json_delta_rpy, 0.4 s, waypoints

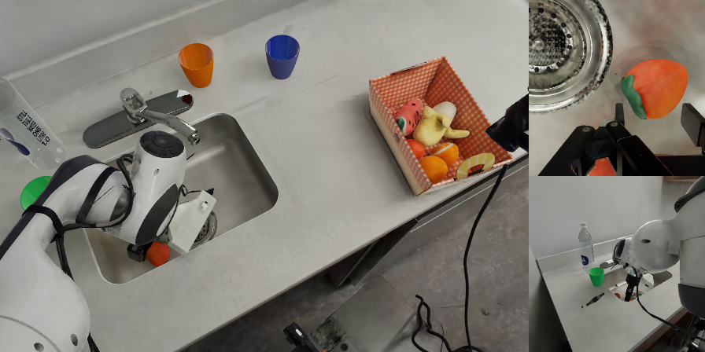R 559 32 -109, 1 34 -94, -49 82 30, 57. Camera 197 -2 769, 34 -28 -90, -63 -78 0

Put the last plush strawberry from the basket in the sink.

{"arm": {"position": {"x": 0.4, "y": 1.9, "z": 3.5}, "rotation": {"roll": 0.5, "pitch": -0.4, "yaw": -0.2}}}
